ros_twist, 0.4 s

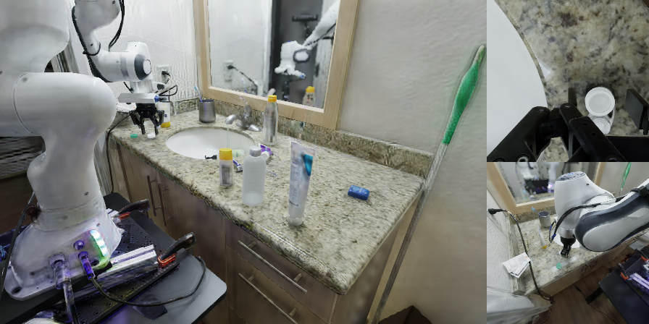R 400 405 32, -1 -2 -100, -64 76 -1, 52. Camera -87 -574 398, 66 60 -44, 68 -74 1

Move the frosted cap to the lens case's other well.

twist: {linear: {x: 0.002, y: 0.001, z: 0.000}, angular: {x: 0.00, y: 0.00, z: 0.01}}
gripper: {position: 0.052}
